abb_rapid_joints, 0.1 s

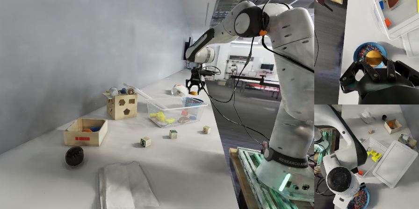R joints -23 22 -36 -103 16 121 10, 371 -521 129, 1 0 -100, 96 27 1, 62. Camera 357 616 358, 23 -93 -29, -96 -27 8
MoveAbsJ [-22.6,21.7,-36.1,-103.1,16.2,121.3,9.9], vmax, fine, tool0;
g_MoveTo 61.9;

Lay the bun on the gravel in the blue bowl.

MoveAbsJ [-26.6,29.3,-34.4,-96.0,19.2,119.5,7.2], vmax, fine, tool0;
g_MoveTo 21.6;
